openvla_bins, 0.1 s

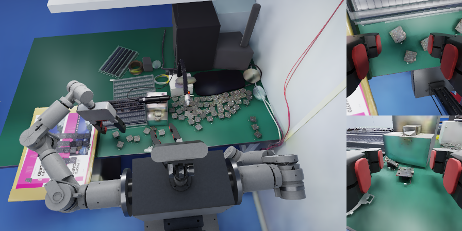R -74 95 1368, -38 -65 66, 92 -35 19, 106. L -374 92 1331, 16 49 86, 99 -3 -17, 106. Camera 1284, -2 -50 -87

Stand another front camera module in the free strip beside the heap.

127 129 129 127 128 129 254 128 128 128 128 128 128 255
